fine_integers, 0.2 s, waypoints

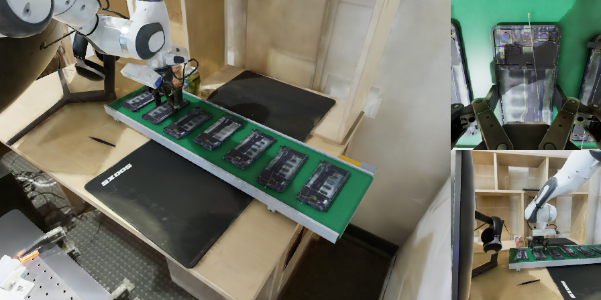R 684 209 55, -1 0 -100, -2 -100 0, 76. Camera 102 -468 646, 60 44 -67, 59 -81 -1
68386,20908,5459,-31380,360,193,7572

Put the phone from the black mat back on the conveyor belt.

68664,20992,5441,-31372,470,7,3559
